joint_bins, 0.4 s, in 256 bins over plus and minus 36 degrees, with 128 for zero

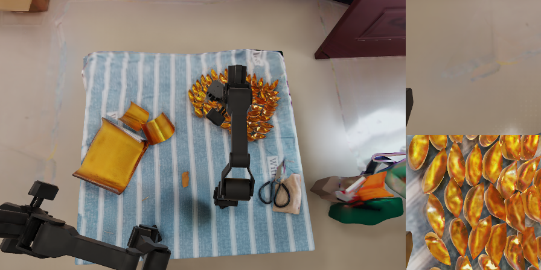R joints -29 89 79 -59 -8 -54, 317 -309 182, 38 -5 -93, 41 -89 21, 86. L joints 47 66 73 -47 2 2, 233 398 301, 55 53 -64, 69 -72 -1, 86. Camera 13 -69 1062, 24 -12 -96, -44 -90 0

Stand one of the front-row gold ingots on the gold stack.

82 155 136 106 115 45 255 128 128 128 128 128 128 255
